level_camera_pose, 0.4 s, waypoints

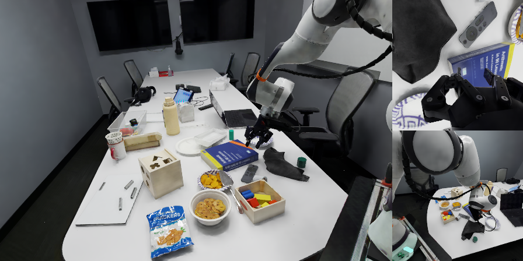R 234 528 902, -41 91 -1, -89 -40 -23, 58. Camera 618, -4 42 91, 100 9 0
R559632475459591499411460477058

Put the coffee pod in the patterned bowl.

R555626437487599498414488451057
